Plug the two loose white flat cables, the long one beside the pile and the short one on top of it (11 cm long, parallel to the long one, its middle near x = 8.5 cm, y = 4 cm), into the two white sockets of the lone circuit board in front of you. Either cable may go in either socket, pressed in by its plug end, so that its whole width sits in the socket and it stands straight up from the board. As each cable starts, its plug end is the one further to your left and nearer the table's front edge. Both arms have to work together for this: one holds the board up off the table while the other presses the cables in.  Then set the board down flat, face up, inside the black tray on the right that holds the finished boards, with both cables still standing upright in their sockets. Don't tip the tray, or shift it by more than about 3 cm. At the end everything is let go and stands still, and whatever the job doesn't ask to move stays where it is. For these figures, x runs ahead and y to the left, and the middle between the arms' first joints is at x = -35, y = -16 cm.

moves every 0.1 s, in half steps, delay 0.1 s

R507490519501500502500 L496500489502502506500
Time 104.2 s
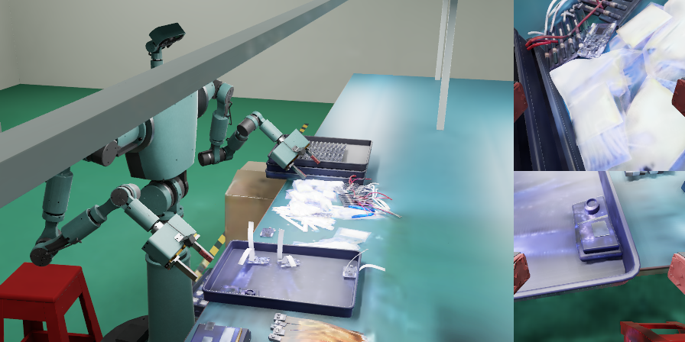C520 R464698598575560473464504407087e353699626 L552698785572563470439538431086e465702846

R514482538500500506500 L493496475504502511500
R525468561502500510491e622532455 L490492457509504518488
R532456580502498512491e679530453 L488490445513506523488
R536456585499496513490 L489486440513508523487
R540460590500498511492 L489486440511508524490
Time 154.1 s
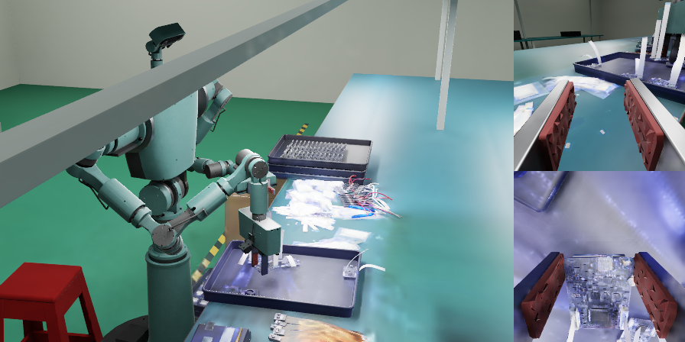C520 R500707609501600500450500587041e440674596 L509690709548500412412501452028e428704829

R496542495
R499528496
R497518497
R497510497
R499504496
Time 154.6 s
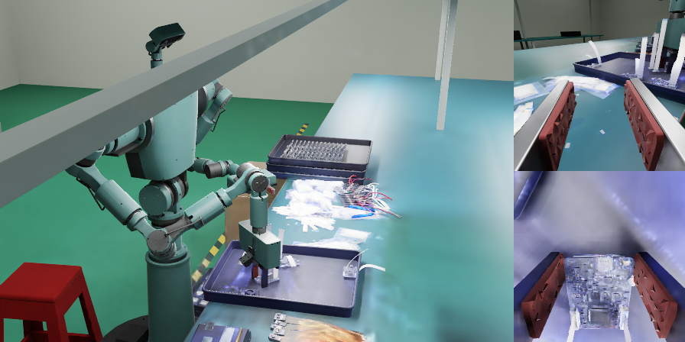C520 R500715609501600500451500587041e437678596 L509690709548500412412501452028e428704829

R499502496
R497504499
R497504499
R499502496
hold
hold
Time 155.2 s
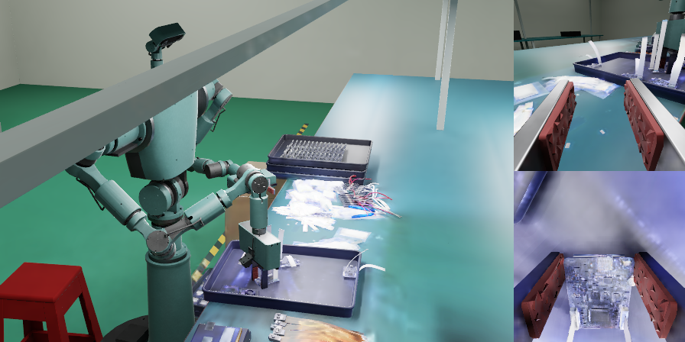C520 R500715608501600500451501587041e436678597 L509690709548500412412501452028e428704829

hold
hold
hold
R500500500500500500514
R500500500500500500513
R500500500500500500509
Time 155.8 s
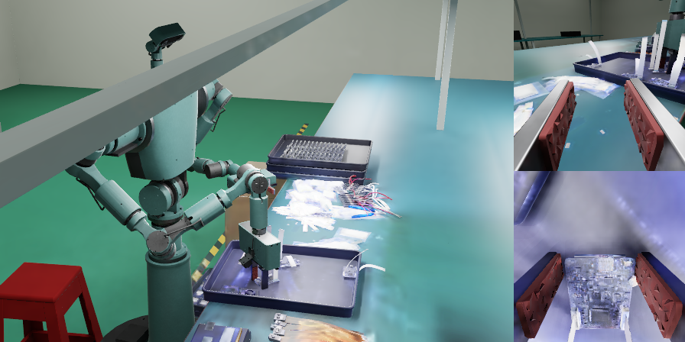C520 R500715608501600500451501587049e436678597 L509690709548500412412501452028e428704829

hold
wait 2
R498492501
R497486499
R497480497
R494474496
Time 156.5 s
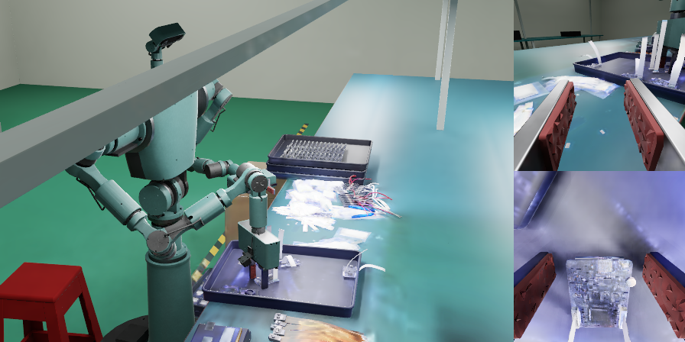C520 R499713608500600500451500587054e437678597 L509690709548500412412501452028e428704829

R494478496
R494480496
R490478495
R489476493
R491474493
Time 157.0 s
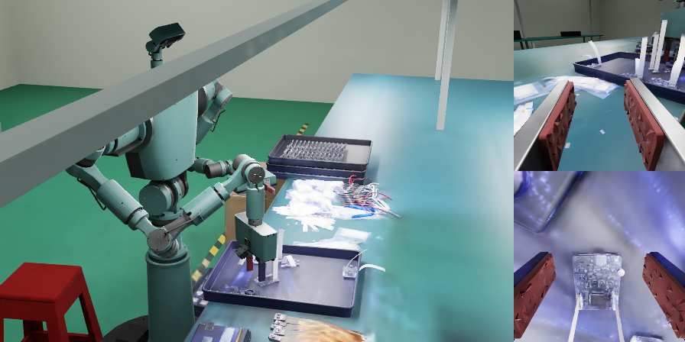C520 R497707607500600500450500587054e437676596 L509690709548500412412501452028e428704829

R494484496
R494486496
R489480493
R489476493
R489476493e507498506
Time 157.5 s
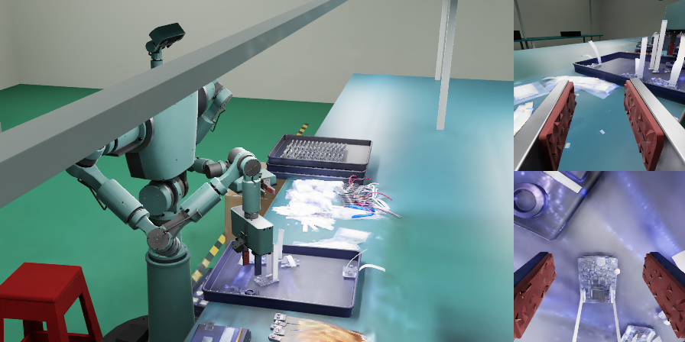C520 R494702606500600500450500587054e438675594 L509690709548500412412501452028e428704829

R494486496e505502509
R494486496
R489478493
R494486496
hold
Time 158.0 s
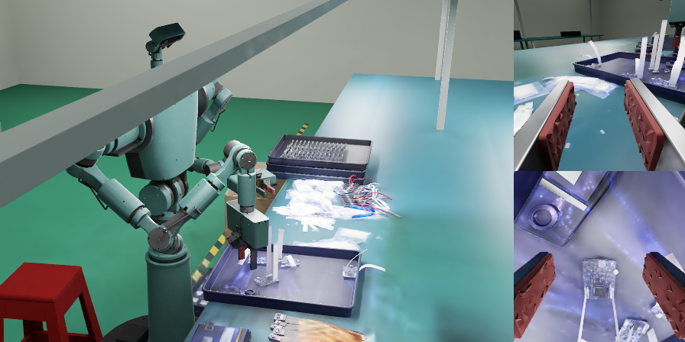C520 R492697604500600500451501587054e439674594 L509690709548500412412501452028e428704829

hold
hold
hold
hold
hold
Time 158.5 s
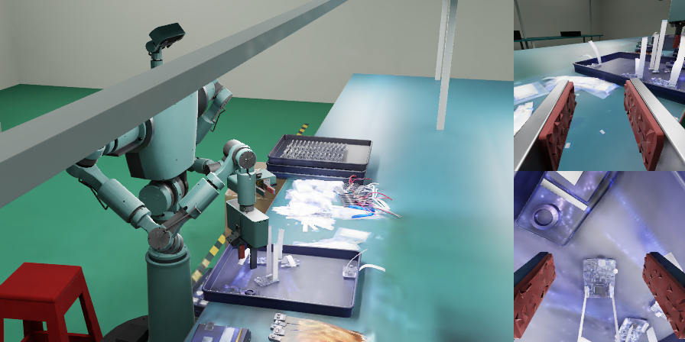C520 R492697604500600500451501587054e439674594 L509690709548500412412501452028e428704829

hold
hold
hold
hold
hold
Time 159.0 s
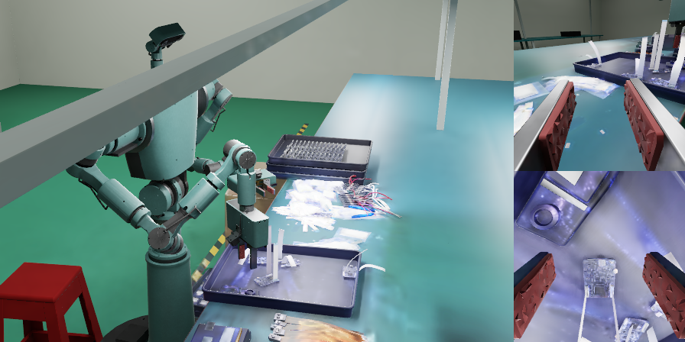C520 R492697604500600500451501587054e439674594 L509690709548500412412501452028e428704829

hold
hold
hold
hold
hold
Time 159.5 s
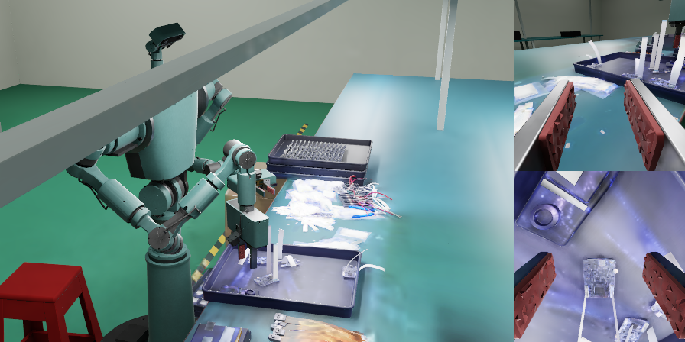C520 R492697604500600500451501587054e439674594 L509690709548500412412501452028e428704829

done
